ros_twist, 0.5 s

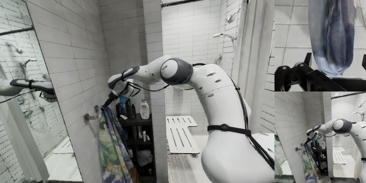R 713 431 424, 23 68 -70, -95 33 1, 85. Camera -165 320 757, 95 -19 -26, -23 -97 -11

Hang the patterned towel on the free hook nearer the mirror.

twist: {linear: {x: 0.001, y: 0.001, z: -0.001}, angular: {x: 0.00, y: 0.01, z: 0.00}}
gripper: {position: 0.085}
